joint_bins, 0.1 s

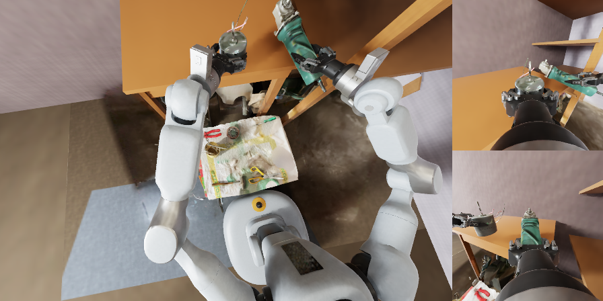R joints 23 44 -31 80 87 -41 16, 784 -206 574, 91 31 -26, 32 -95 -1, 67. L joints -41 -64 53 -50 -87 37 17, 822 33 600, 72 -62 -32, -65 -76 1, 92. Camera 398 174 1022, 20 -5 -98, -26 -97 0

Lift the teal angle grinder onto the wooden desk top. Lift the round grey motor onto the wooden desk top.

136 136 118 114 130 128 129 66 128 120 130 141 131 127 132 127
